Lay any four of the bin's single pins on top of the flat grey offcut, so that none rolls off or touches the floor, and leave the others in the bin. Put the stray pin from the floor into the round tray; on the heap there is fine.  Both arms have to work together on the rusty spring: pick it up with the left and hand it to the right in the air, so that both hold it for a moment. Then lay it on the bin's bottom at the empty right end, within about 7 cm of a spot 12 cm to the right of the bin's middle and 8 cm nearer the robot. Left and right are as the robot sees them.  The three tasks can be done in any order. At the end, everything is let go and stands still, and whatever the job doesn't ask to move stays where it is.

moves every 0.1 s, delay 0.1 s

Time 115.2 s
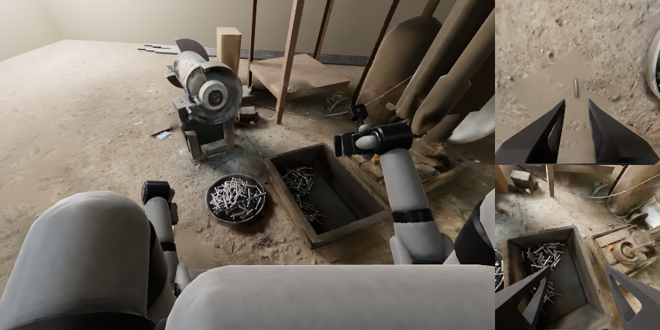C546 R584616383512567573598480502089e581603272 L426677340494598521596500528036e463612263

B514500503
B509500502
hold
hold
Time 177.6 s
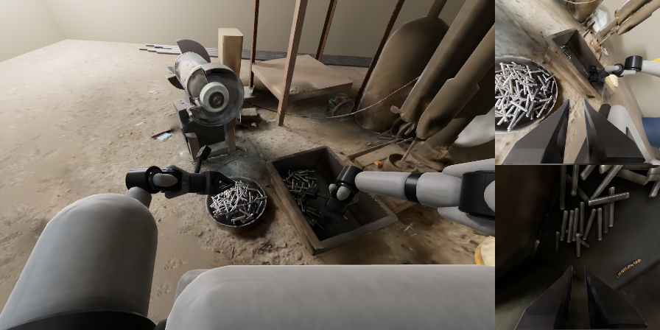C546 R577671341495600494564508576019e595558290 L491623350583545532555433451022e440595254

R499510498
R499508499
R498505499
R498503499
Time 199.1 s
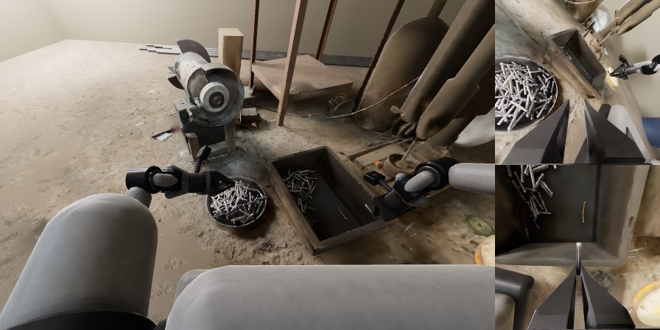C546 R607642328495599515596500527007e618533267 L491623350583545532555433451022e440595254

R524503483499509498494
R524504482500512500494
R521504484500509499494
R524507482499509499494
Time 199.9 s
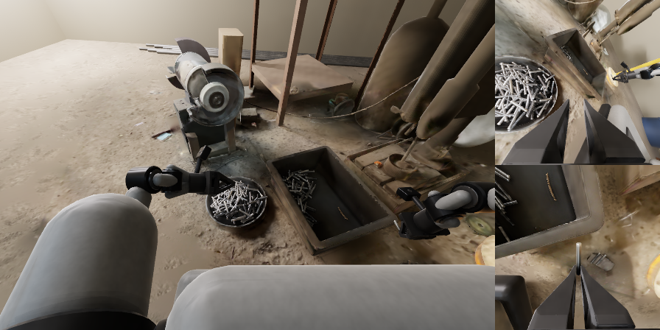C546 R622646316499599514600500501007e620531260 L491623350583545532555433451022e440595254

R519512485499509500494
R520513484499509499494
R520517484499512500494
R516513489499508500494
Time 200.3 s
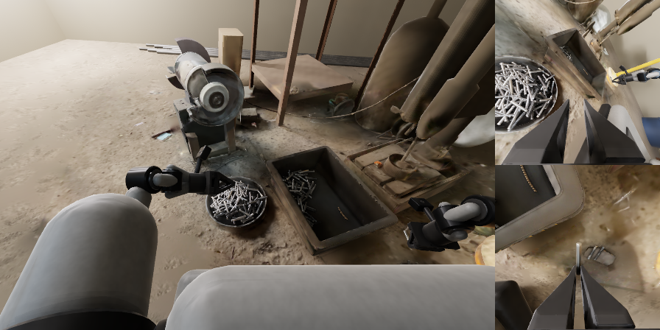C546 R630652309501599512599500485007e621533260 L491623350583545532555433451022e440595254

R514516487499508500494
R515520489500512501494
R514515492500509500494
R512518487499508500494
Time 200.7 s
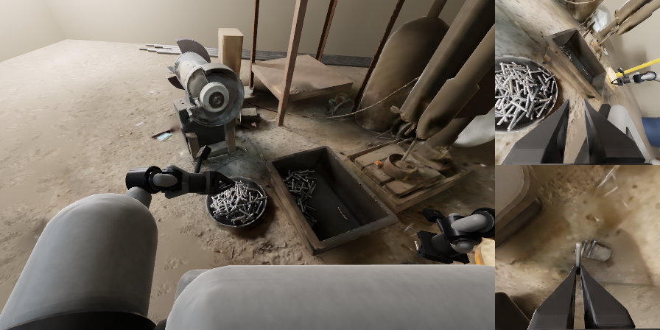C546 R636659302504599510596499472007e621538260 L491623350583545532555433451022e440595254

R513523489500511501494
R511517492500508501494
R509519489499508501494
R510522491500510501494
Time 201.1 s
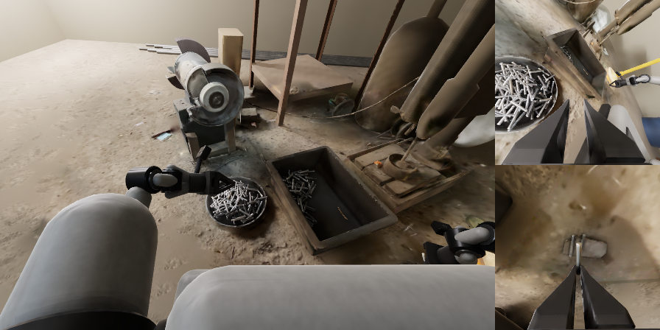C546 R640666298504600508592500460007e620543260 L491623350583545532555433451023e440595254

R510517495501508500494
R505516492499507501494
R506515496500507501494
R507514497501506501494
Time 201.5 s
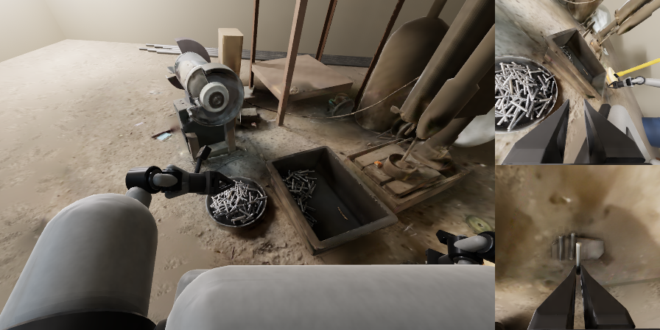C546 R645672295505600508587499450007e619549261 L491623350583545532555433451023e440595254

R503512495500504501494
R501510499e495509506
R500508504e494508508
R498508504
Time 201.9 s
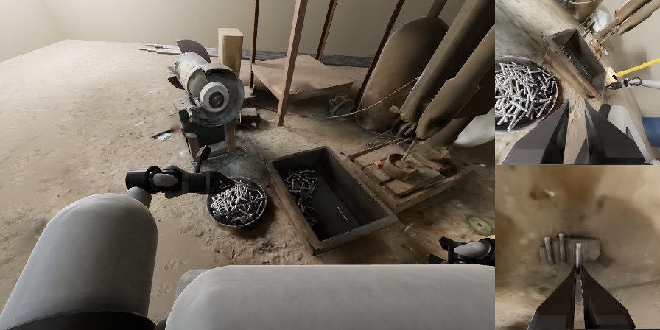C546 R646678291505600505585499447007e618553262 L491623350583545532555433451023e440595254

R499506508
R500506505
R501505504
R501504505
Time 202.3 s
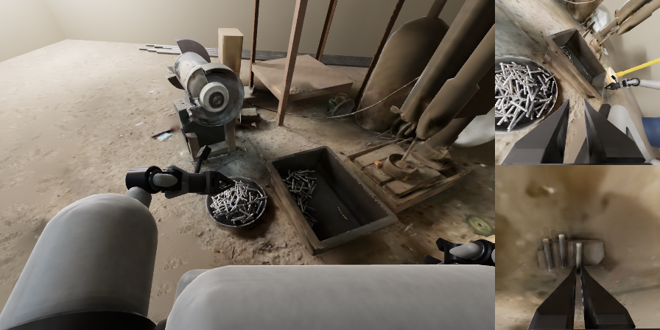C546 R645679293505600507584500446007e617555263 L491623350583545532555433451023e440595254

R500504503
R500502503
R501501503
R502500504
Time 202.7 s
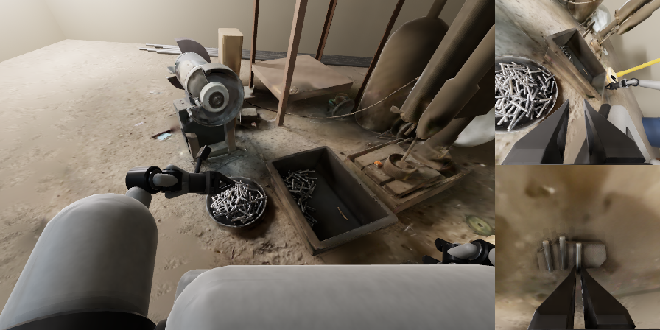C546 R645680293505600507585500447007e616556264 L491623350583545532555433451023e440595254

R501500503
R500500502
hold
R500500501500500501514
R500500501500500501507
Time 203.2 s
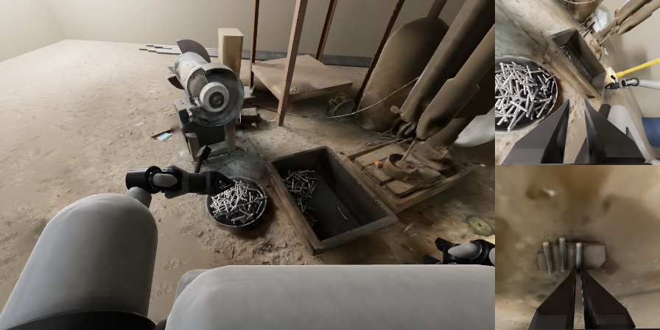C546 R645680294504600507585500447008e616556264 L491623350583545532555433451023e440595254

hold
hold
R500497499
R500493500
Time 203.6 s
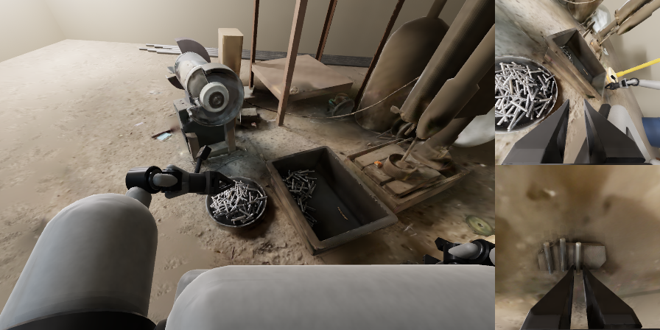C546 R645680294504600507585501447014e617555264 L491623350583545532555433451023e440595254

R500486499
R502479498
R498470504495501501500
R493463510491501503500
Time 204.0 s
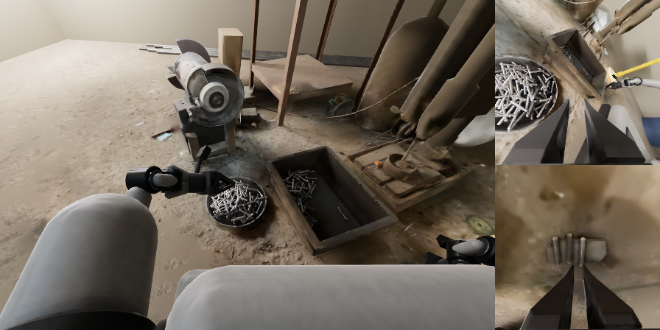C546 R643673293502600504584501446014e618549263 L491623350583545532555433451023e440595254

R485457520489500506500
R482455521487500508500
R481456524488500507500
R479458526489500506500
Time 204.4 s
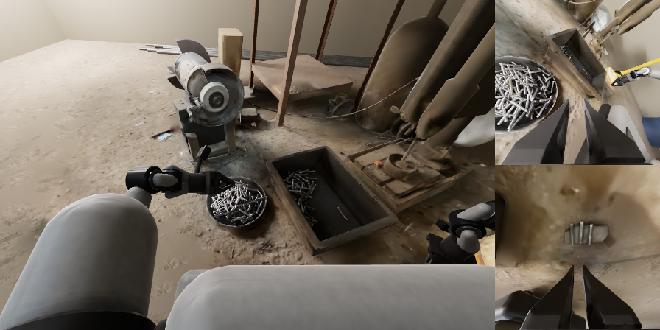C546 R638657299492599487584500446014e618542266 L491623350583545532555433451023e440595254

R477463524494496505500e490484518
R478467524499492505500e491479514
R478470525503487506500
R478472527506484506500
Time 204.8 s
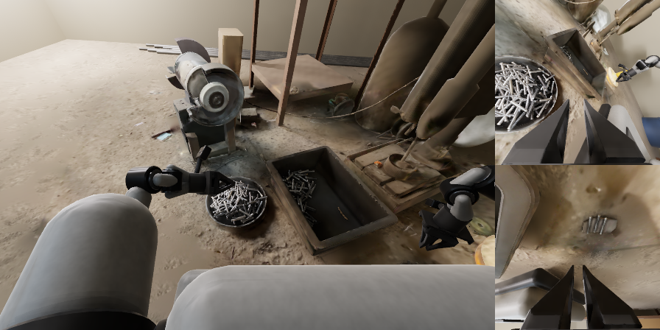C546 R628641309486597479590504456014e615536272 L491623350583545532555433451023e440595254

R476478521505483507500
R478480521504484507500
R478485522504485507500e495492508
R473490524505485508500e493495509
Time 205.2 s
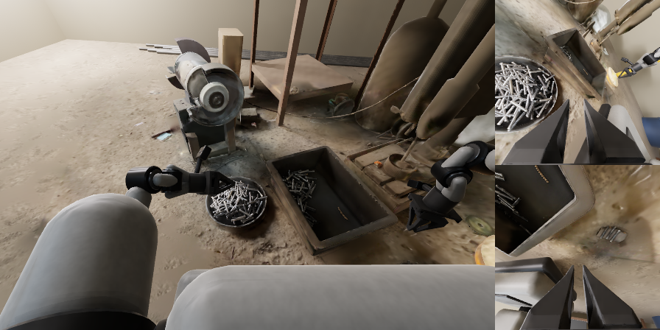C546 R619633318481596482596515478014e614532274 L491623350583545532555433451023e440595254

R469497524505484508500
R470503522504484508500
R469510522505484508500
R469515521506484508500
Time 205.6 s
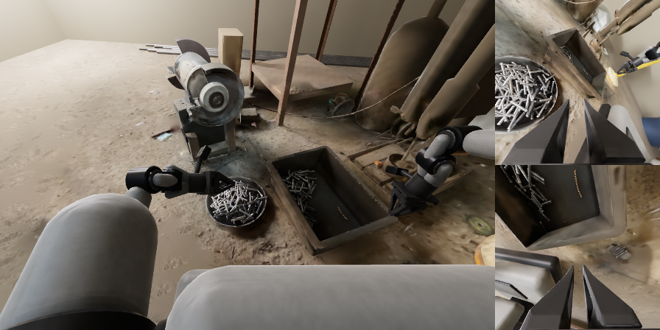C546 R608632328475596484597526502014e612532278 L491623350583545532555433451023e440595254

R469518519509484506500
R470518519511484505500
R471519517510484505500
R474522514509484504500
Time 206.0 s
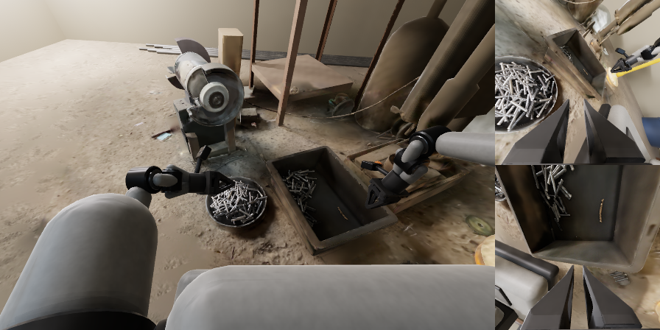C546 R598638338471595493591530528014e610536280 L491623350583545532555433451023e440595254

R472523512509484504500
R471523513510483504500
R471524512508487502500
R472525511507491500500
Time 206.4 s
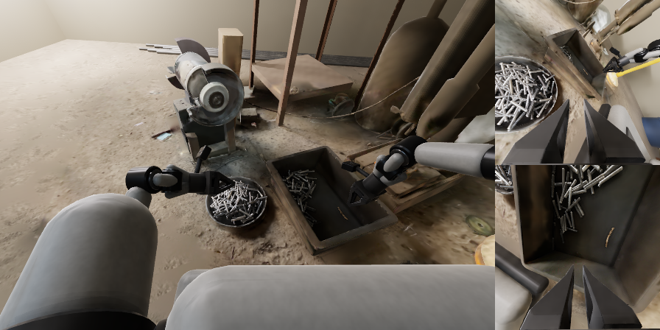C546 R587646344468595499582528550014e607541283 L491623350583545532555433451023e440595254

R473527513507495498500
R475527514506498497500
R475526514506500497500e487529507
R473525516507500497500e486529506
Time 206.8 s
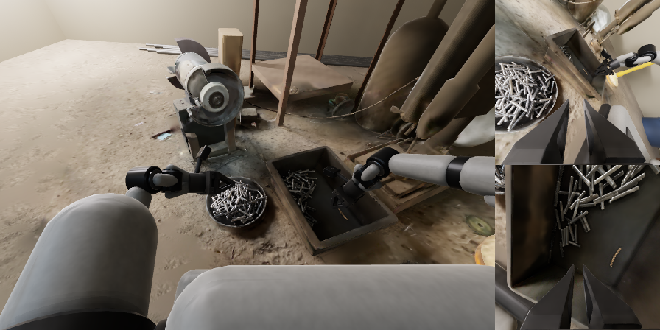C546 R578656350472596507580519556014e602550287 L491623350583545532555433451023e440595254

R475527511506500497500
R477526508504499497500
R484518507504500498500
R486513508504500499500
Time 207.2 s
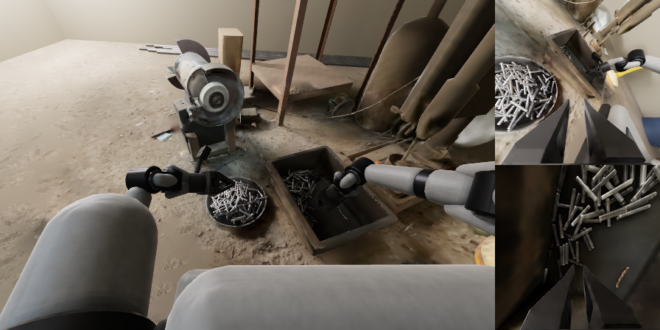C546 R569665353476596512581513558014e597558289 L491623350583545532555433451023e440595254

R489512508503500499500
R491511508
R490510504502500499500
R493507503
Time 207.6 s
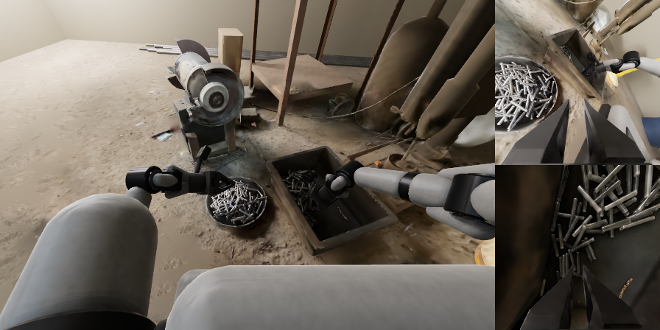C546 R566669356478596515581509558014e593562291 L491623350583545532555433451023e440595254

R497507502
R500508502
R500509501
R498510500
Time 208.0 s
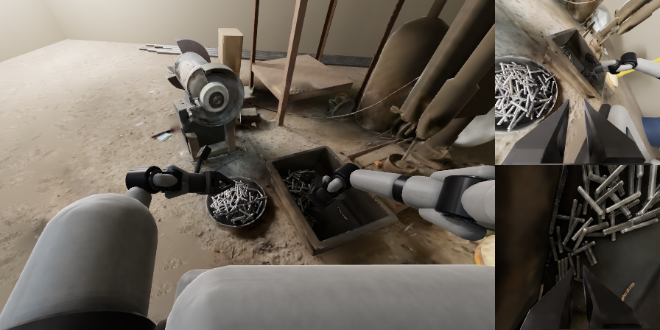C546 R566671357479596516581508558014e591563291 L491623350583545532555433451023e440595254

R497508500
R498505500
R499502500
hold
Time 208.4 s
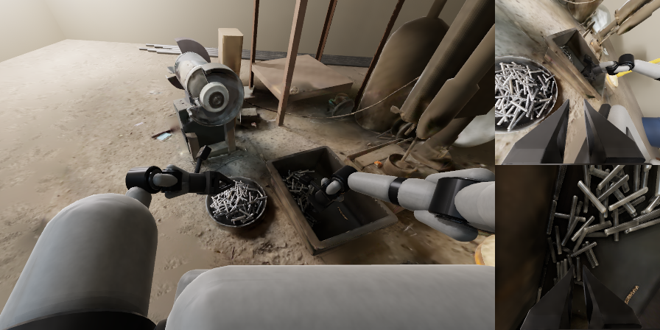C546 R565673357479596516581508558014e590565291 L491623350583545532555433451023e440595254

hold
hold
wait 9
R500504500500499500500
R500507500500497500500
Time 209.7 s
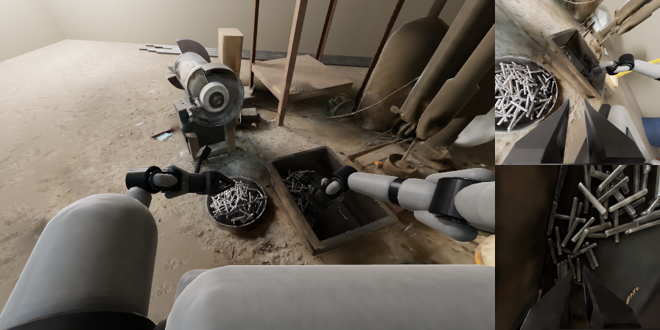C546 R565673357478596517581508558014e589565291 L491623350583545532555433451023e440595254

R501509499500497500500
R500508499500497500500
R500508500
R500508501
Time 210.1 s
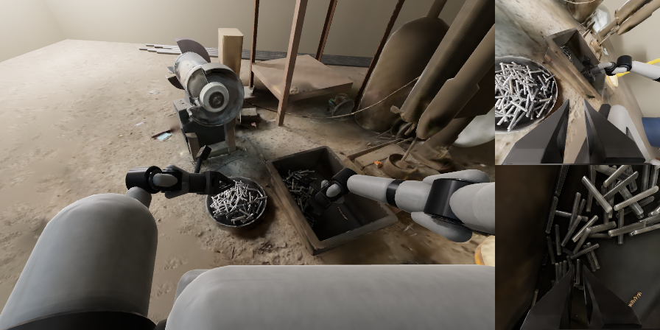C546 R566676357477596516578508562014e588566292 L491623350583545532555433451023e440595254

R499507500
R499505499
R500504500
R501504501
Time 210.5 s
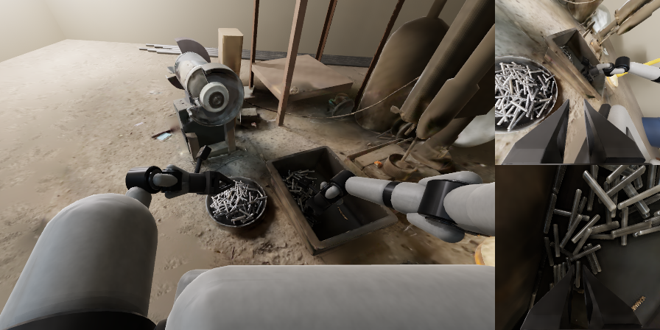C546 R565678357477596516578508562014e587567292 L491623350583545532555433451023e440595254

R501504500
R500504500
R500505500
R500505500
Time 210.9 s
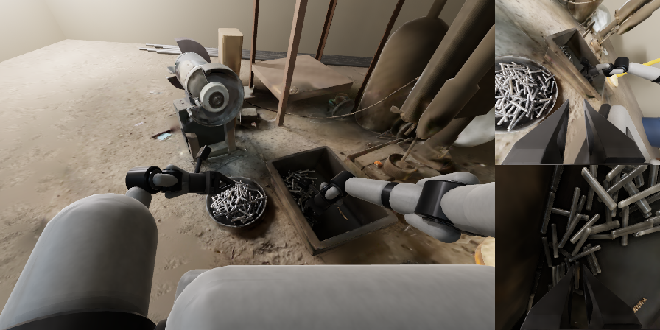C546 R565679357477596516578508562014e586568292 L491623350583545532555433451023e440595254

R500505499
R500504500
R501504500
R500504500
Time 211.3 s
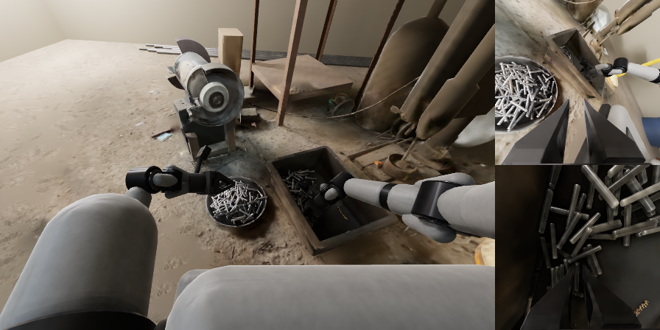C546 R565680357477596516578508562014e585568292 L491623350583545532555433451023e440595254

R500504500
R500504500
R500504501
R500504500
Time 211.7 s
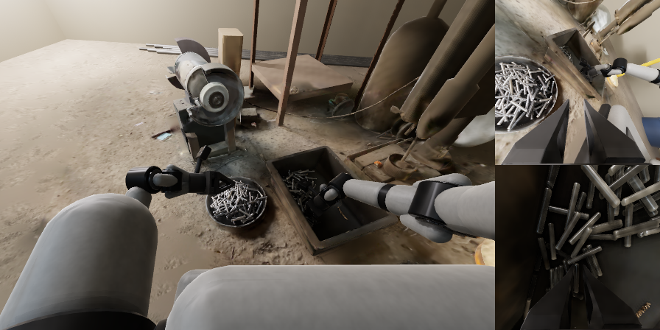C546 R565681357477596516578508562014e584569293 L491623350583545532555433451023e440595254

R500503499500500500486
R501503499500500500486
R502502500500500499494
R502502500500500499494
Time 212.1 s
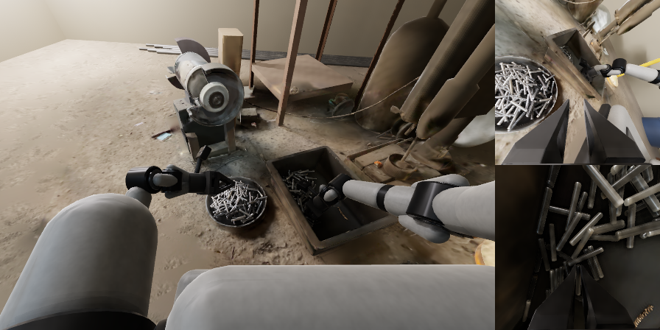C546 R565681357477596516578509562007e584569293 L491623350583545532555433451023e440595254

R502502500500500499494
R502502500
R502502500
R501502500
R502502500
R502502500
R501502500
R502502500
R501498500502497503494
R501494500504493507494
R503485499503495505494
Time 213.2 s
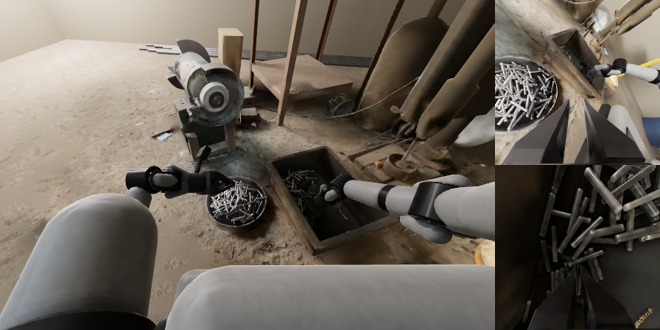C546 R563679358470594518575511566007e587568291 L491623350583545532555433451023e440595254

R507481497
R514471493500505498494
R523460494502510498494
R536459487501515497494
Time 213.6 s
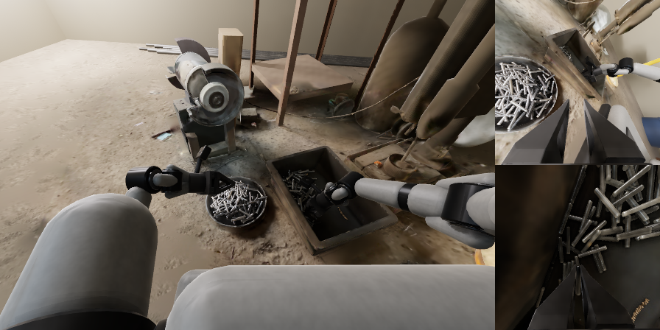C546 R564668355467592520577514562007e597562287 L491623350583545532555433451023e440595254

R542461483499519496494
R540463480498519496494
R537463481499519497494
R538467480499518497494
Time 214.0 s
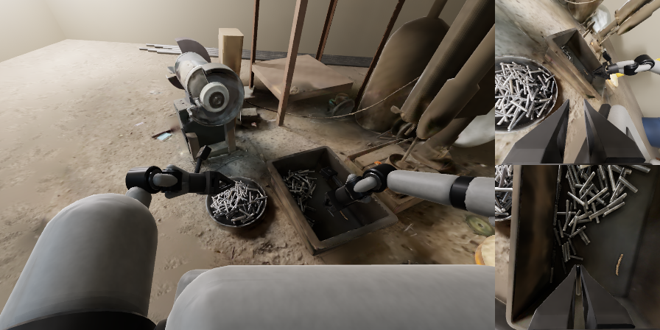C546 R577652348475593527591513539007e610550278 L491623350583545532555433451023e440595254

R538470479498517497494
R536474480498515497494
R534477482498514498494
R533481481498514498494
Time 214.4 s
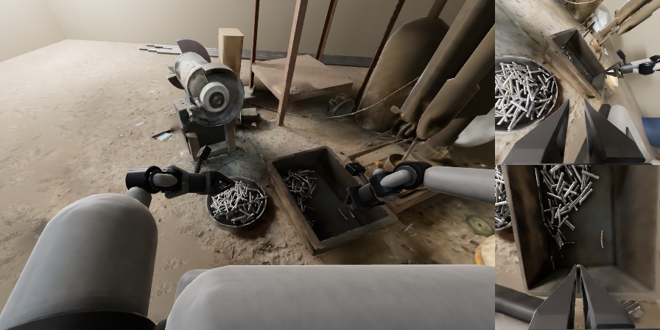C546 R589641340482594529598513517007e617539269 L491623350583545532555433451023e440595254

R534484480498514498494
R522491487498508498494
R523494487498508498494
R526494482498511498494
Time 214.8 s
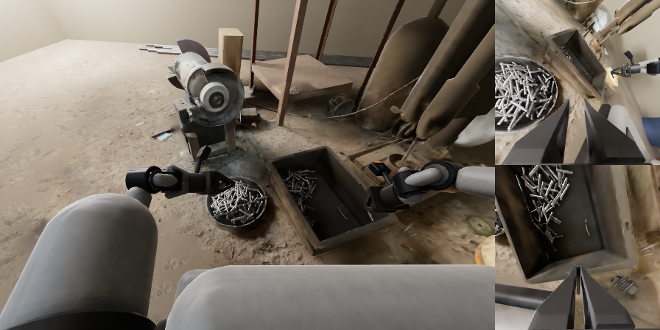C546 R598636335487595529599513503007e620532263 L491623350583545532555433451023e440595254

R524496485498508497494
R525499485498508498494
R527501483497511499494
R524502484497509498494
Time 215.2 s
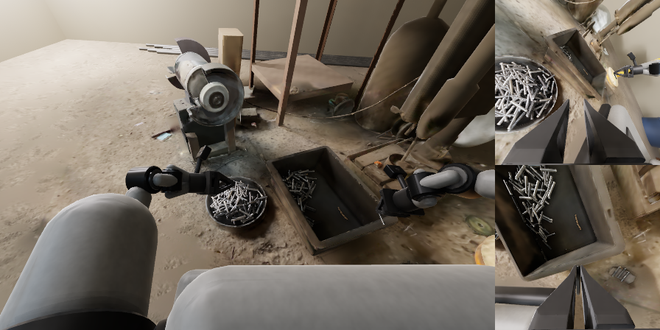C546 R607634329491596528599512489007e620528260 L491623350583545532555433451023e440595254

R525505484498509497494
R528509481498511498494
R524509482497508498494
R525511481497509498494
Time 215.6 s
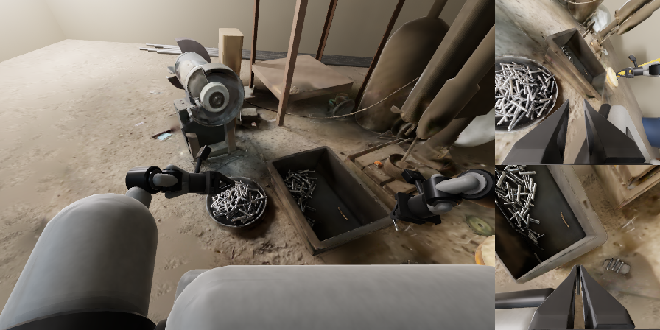C546 R616636324497596527597509477007e621526257 L491623350583545532555433451023e440595254

R526514482498511498494
R521512483498508498494
R522515481497508498494
R525517482498511498494e498504503
